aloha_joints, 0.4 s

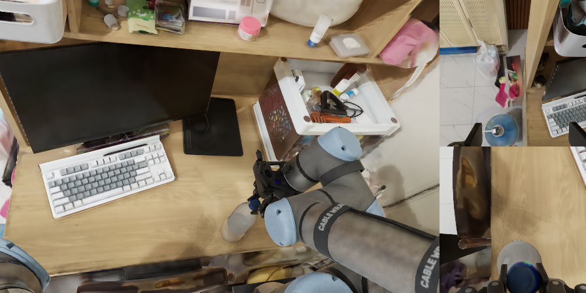R joints -78 -78 -155 -34 105 -78, 266 -316 221, 0 26 -97, 100 0 0, 33. L joints -44 -53 -111 -85 70 41, 373 368 627, 49 2 -87, 2 -100 -1, 88. Camera -7 10 947, 51 -29 -81, -16 -96 24
[-0.764, -0.917, -1.934, -1.482, 1.225, 0.719, 1.00, -1.369, -1.363, -2.711, -0.592, 1.826, -1.366, 0.38]

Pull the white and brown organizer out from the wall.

[-0.764, -0.917, -1.934, -1.482, 1.225, 0.719, 1.00, -1.497, -1.224, -2.566, -0.898, 1.817, -1.498, 0.58]
